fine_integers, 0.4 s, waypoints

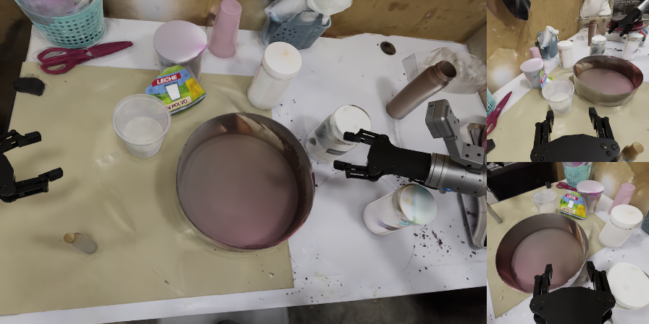R 376 -127 206, 44 76 -48, 86 -51 -1, 60. L 368 375 210, 50 -82 -27, -86 -52 -1, 61. Camera 161 197 695, 36 -23 -90, -10 -97 21
37613,-12720,20614,-20352,-11539,-11940,6036,36805,37512,21049,18456,-10563,14053,6077

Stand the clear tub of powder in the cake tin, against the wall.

44256,2682,17469,-18161,-14975,-9663,5350,41707,34955,17531,18504,-12270,12204,5374
